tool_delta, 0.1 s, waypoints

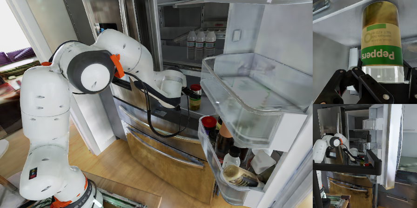R 187 504 793, 75 56 35, -42 0 91, 69. Camera 862, -6 57 82, 99 11 0

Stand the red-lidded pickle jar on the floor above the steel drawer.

R497504511500500500460
